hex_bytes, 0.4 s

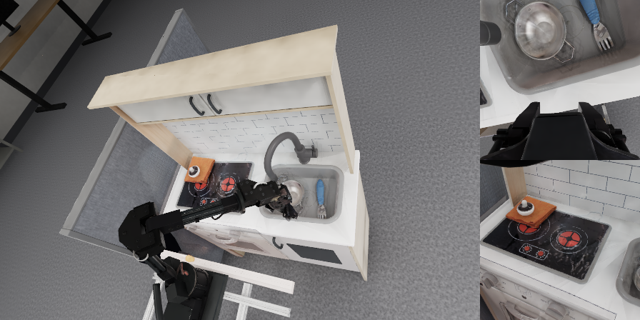R -191 676 283, -17 98 12, 81 20 -56, 44. Camera 764, -35 76 54, 91 42 0

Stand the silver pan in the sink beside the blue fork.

8028078017FD7FD7F9362
